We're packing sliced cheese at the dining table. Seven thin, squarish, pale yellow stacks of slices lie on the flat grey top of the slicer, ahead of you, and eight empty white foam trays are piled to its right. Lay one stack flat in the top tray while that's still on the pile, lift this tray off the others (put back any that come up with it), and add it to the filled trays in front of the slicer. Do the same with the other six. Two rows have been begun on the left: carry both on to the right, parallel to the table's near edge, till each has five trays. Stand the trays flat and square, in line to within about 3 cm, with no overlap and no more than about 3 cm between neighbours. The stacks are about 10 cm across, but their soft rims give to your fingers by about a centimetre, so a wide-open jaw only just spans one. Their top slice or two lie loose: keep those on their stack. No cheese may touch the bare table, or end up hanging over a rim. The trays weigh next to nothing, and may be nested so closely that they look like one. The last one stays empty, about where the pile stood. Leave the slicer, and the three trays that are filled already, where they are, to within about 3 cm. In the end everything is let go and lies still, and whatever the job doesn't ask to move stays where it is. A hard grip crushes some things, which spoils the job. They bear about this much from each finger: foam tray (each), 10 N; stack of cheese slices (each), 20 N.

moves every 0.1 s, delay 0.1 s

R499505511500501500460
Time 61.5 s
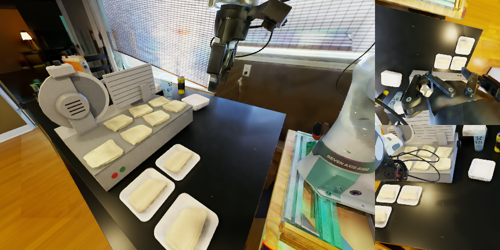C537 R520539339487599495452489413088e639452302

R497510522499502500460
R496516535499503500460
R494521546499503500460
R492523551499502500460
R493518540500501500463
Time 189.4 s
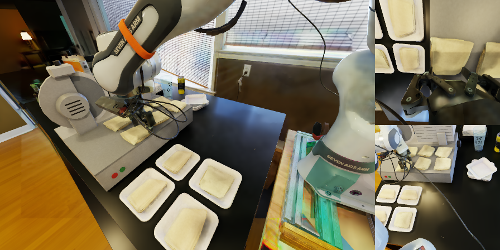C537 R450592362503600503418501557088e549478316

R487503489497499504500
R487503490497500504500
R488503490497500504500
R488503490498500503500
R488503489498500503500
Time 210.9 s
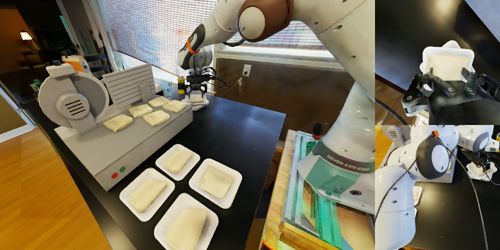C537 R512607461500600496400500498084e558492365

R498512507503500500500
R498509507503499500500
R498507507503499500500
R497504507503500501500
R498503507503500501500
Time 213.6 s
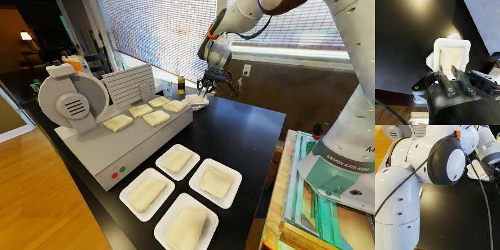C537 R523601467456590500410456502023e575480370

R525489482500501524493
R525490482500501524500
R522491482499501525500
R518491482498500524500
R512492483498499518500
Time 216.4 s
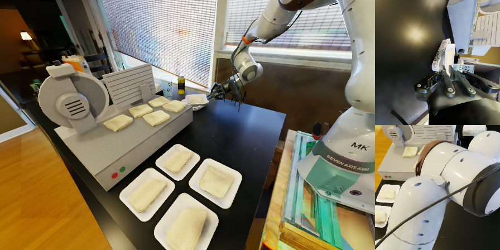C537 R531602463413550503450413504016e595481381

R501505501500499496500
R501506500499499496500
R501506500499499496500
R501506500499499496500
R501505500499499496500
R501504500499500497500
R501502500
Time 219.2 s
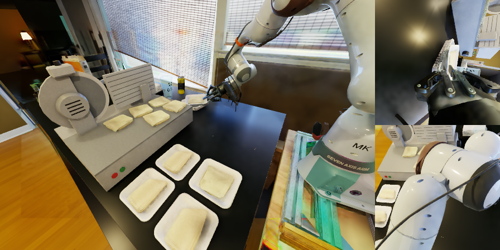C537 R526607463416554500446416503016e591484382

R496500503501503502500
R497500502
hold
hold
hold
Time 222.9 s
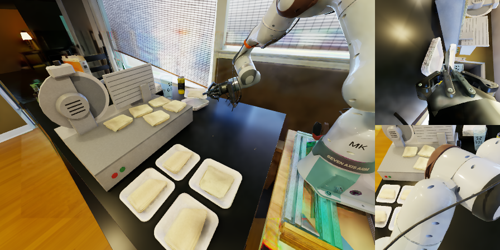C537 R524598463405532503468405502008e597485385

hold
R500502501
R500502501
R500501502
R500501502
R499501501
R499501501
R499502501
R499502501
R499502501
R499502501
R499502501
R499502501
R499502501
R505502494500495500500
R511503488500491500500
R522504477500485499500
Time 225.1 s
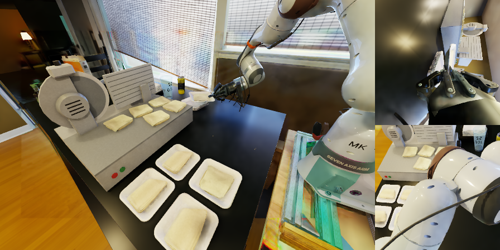C537 R535598451408533481468406493008e600486386

R529505471500480499500
R532506469500479499500
R529506473500481498500
R529506470500480498500
R529505466500478498500
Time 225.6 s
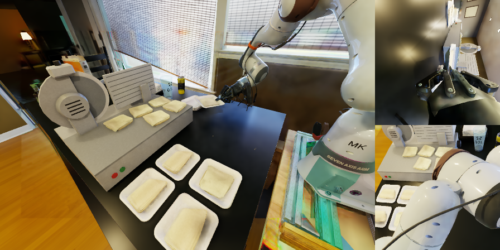C537 R545599440415534460469406486008e601487387

R524504471500481499500
R519503467500480499500
R515502462500478499500
R511502467500481498500
R503501464501481498500
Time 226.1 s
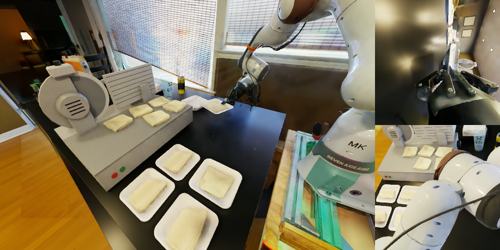C537 R550600428425534443473406480008e601488387

R497500460501481498500
R495498458501482498500
R488498455501485498500
R483497454502488498500
R481496454502491498500
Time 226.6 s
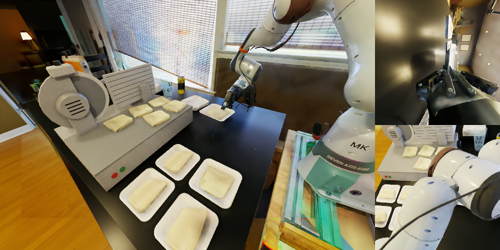C537 R547601415438534429477406475008e596487386

R479497456503494497500
R476498458504496496500
R475498460505498496500
R473498462505500497500
R474498465505501497500
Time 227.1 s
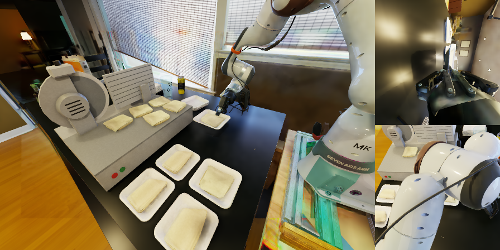C537 R536601400444534425479406473008e590483381

R477498469504502497500
R482498474504502497500
R488497481504502498500
R491497485503502498500
R493497488503502498500
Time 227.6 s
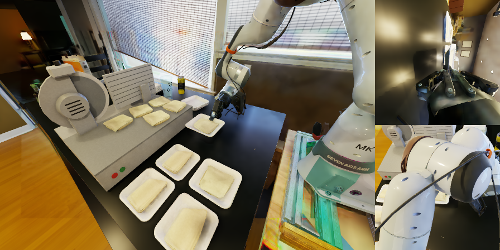C537 R527601391445536425478407471008e586479376

R493498490503502498500
R493498490503502498500
R493498491503501498500
R494498491503501497500
R494498491504501497500
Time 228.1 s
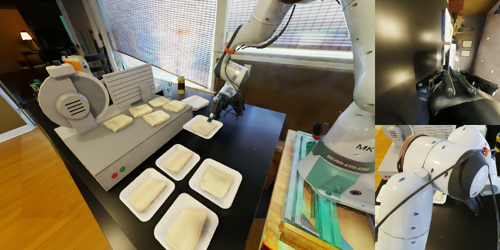C537 R524601387444536425478407471008e585477374

R495498492503502497500
R497497494503502498500
R499497496503502498500
R501498498503502498500
R501498498503501498500
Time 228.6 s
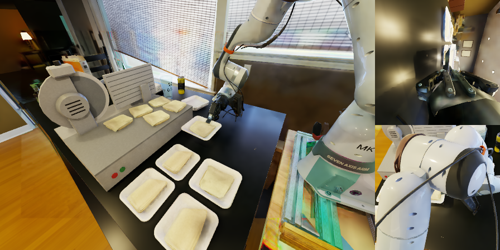C537 R523601386444537426477407471008e584476373

R501498498503501498500
R501497498
R501497499
R501497500
hold
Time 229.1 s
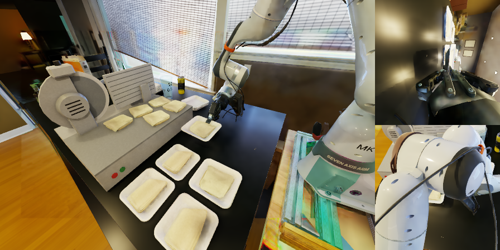C537 R523601385444540427476408468008e585475372

hold
hold
hold
hold
hold
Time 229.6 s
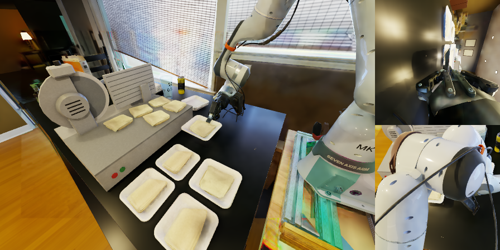C537 R523600386444540428475408468008e586474372

R500502500
R500502500
R500502500
R501502500
R501502500
R501502501
R500502501
R500502501
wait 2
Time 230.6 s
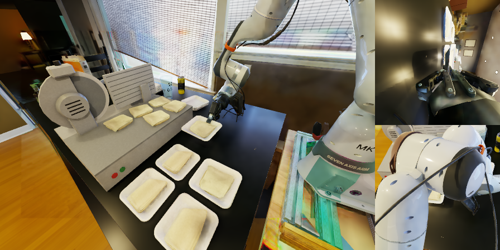C537 R523601385444540427475408468008e586474372

hold
hold
hold
hold
hold
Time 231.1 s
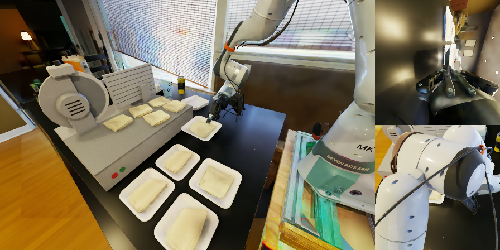C537 R523601386444540427475408468008e585475372

hold
R498508498501500499500
R497516497503499497500
R495524496505499496500
R494527496506499495500
R494524496506499496500
R495520497507499496500
R496517499507500496500
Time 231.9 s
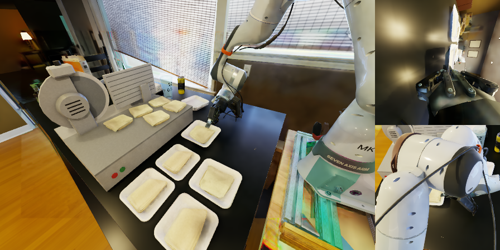C537 R522608385447546429471411464008e583476372

R498514500508500496500
R499510499507500496500
R500509498506501496500
R501509496507501495500
R502510496507501495500
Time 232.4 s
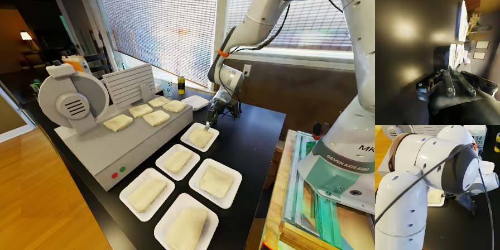C537 R521613386450553432468416457008e580477371

R503506495506501496500
R503502495504501497500
R503499496503502498500
R504497496502502498500
R504497496502502498500
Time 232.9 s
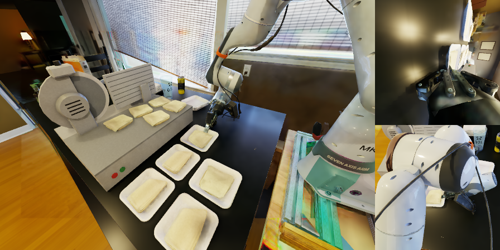C537 R521616385452558434466418454008e579476370

R503497496502502498500
R503496496
R501495497
R500496499
R499498500
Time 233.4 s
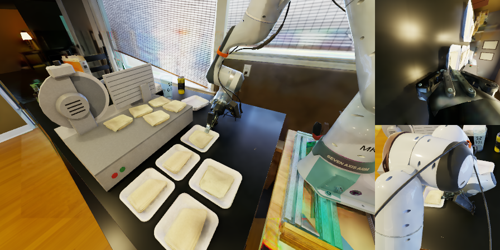C537 R522615384453560435464420453008e579475369

hold
R499502501
R499502501
R499502501
R499502501
R499502501
R499502501
R499502501
R499502501
R499502501
R499502501
R499502501
R499502501
R499502501
R499501502
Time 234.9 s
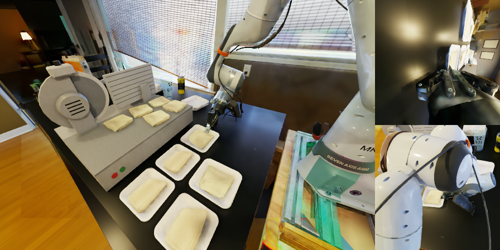C537 R522615384452560436463420453008e580474368

hold
hold
hold
hold
hold
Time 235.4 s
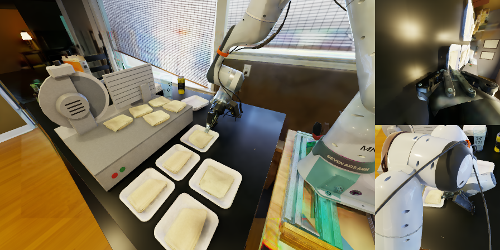C537 R521615385452560436463420453008e579474368

hold
R500497499500500501509
R501495499500500501509
R505490505500500501506
R508485510
R513476515
R517468518500500500500
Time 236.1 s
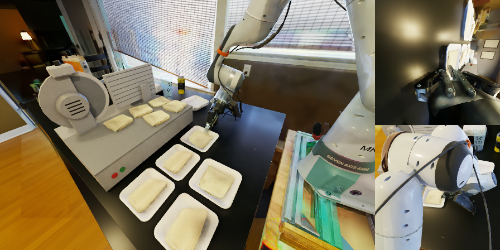C537 R522614387451560436463420453017e580473368

R522457523502501498500
R524449527504502495500
R526455531504503493500
R528464533504503493500
R529475534503503493500
